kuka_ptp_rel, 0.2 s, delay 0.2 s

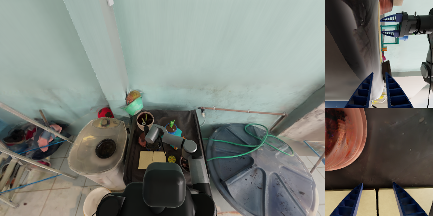R joints -97 -21 73 -66 -90 85 -23, 398 53 13, 3 3 -100, 0 -100 -3, 54. L joints 70 21 -16 -115 -24 -58 -12, 102 131 3, 90 -44 -1, -1 -3 100, 21. Camera -51 -15 1063, 67 0 -75, 2 -100 1

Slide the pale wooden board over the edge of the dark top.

R: PTP_REL {A1 0.34, A2 -1.05, A3 0.21, A4 -6.30, A5 0.45, A6 -0.13, A7 5.25}
R: GRIP(54.6)
L: GRIP(19.7)
